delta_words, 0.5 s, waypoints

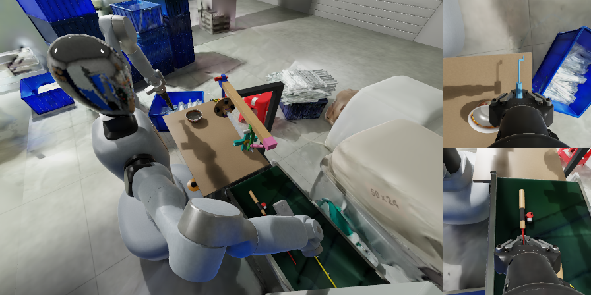R 210 818 269, -10 90 42, 90 -9 43, 5. L -375 829 1103, 20 96 19, -44 -9 89, 16. Camera 1304, 0 76 65, 100 0 0

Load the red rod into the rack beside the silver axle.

R left 19 up 71 away 25 tipaway 0 close 5 L right 0 tipaway 0 close 16
